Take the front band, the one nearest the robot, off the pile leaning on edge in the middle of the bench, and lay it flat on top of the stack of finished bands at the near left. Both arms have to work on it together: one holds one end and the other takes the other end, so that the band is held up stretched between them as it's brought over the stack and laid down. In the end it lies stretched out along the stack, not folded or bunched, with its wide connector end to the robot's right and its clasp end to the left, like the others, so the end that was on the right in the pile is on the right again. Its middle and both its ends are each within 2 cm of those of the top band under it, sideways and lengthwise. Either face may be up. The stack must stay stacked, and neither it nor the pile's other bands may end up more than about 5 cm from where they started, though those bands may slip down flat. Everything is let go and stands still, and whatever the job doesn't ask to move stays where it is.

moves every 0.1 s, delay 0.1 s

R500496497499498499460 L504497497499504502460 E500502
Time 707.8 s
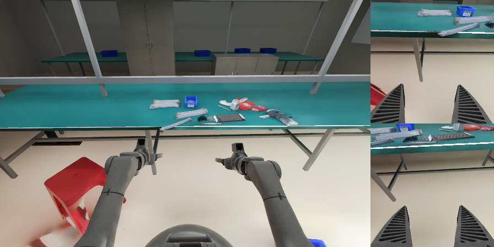C533 R561668407498567574600503499119e551604262 L450663411500565576600500500119e436604264 E500533

R501493494497495499460 L508494493497508503460
R501490493497494499460 L508493491496510504460
R501490497498495499460 L504493495497508503460
R500490497498495499460 L504493495497507503463
R500488495497494499460 L508492493497509504487
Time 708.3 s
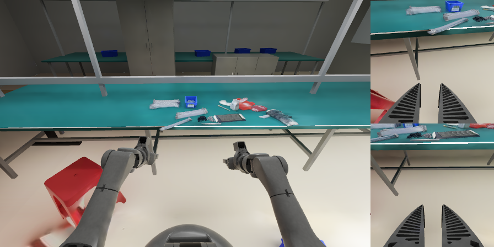C533 R562666403494571570600502506034e556605263 L454661408507568573599504487036e431602266 E500533

R500487495497494498473 L510492492497510504500
R500489497498496498493 L505494495497507503500
R500489497498495499500 L505493495497507503500
R499488495498494499500 L509492493497510503500
R502487495497494498500 L508491492497510504500
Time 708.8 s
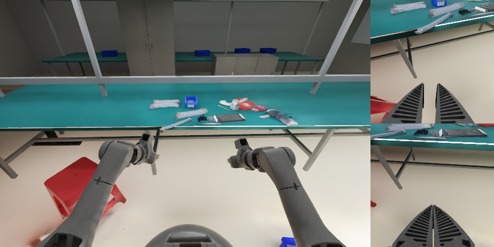C533 R562662400490575566599500515000e563604265 L459658404514573567596508472029e423598271 E500533

R500490496498495499500 L504493495498507503500
R501489497498495499500 L506492495497507503500
R500489495497495499500 L508492493496509503500
R501487495497494498500 L508490493497510504500
R500489497498495499500 L503492496498507503500
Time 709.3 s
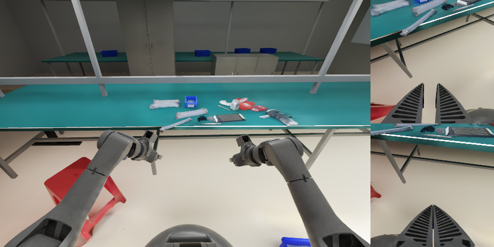C533 R563659397486579560597499524000e571603268 L463655400520577560589511456029e416592276 E500533

R501490497498495499500 L505493495497507503500
R500489495498494499500 L508492493497509504500
R502488494497494498500 L507490493497510504500
R505490496498496497500e543482511 L504492496498507503500
R512490496497496496500e541479512 L503491496497508503500
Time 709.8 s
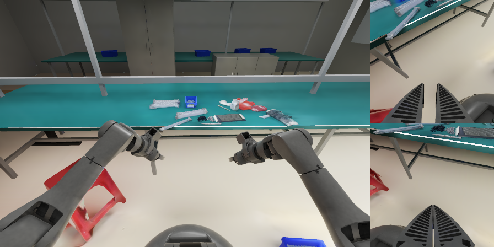C533 R559652395480581555594500533000e581596273 L466649399524581553580514442029e408581287 E500533

R514491496496495496500 L508492493496510504500
R511489497497495497500 L504489495497510505500
R509492499498497498500 L502492498498506502500
R508494497498496498500 L502492499498507503500
R504493494496494498500 L508493494496511504500
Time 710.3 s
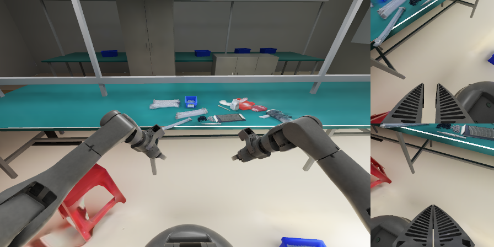C533 R562648393479584549591499541000e596587278 L470646395527586544570514430029e404572294 E500533

R505491495496495498500e523477512 L506488498497511504500
R508488497497495498500 L504486500498511504500
R510487498497494497500 L507487497497512504500
R506489499497494498500 L506488500498510503500
R507489499496499498500e513476514 L506487501499509503500e500473516
